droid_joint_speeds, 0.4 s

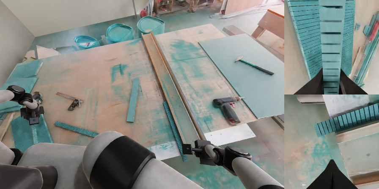R joints -61 108 -102 -102 -10 -19 -35, 95 -447 66, -6 15 -99, 100 -2 -6, 0. L joints -69 69 -95 -63 -40 -49 -64, 208 581 106, -47 47 -74, -48 56 67, 16. Camera 41 -221 733, 53 12 -84, 8 -99 -9

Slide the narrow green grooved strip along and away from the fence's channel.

[0.16, 0.03, 0.09, 0.00, 0.02, 0.00, 0.06, 1.00, 0.20, -0.01, 0.22, 0.15, -0.18, -0.05, 0.01, 0.98]
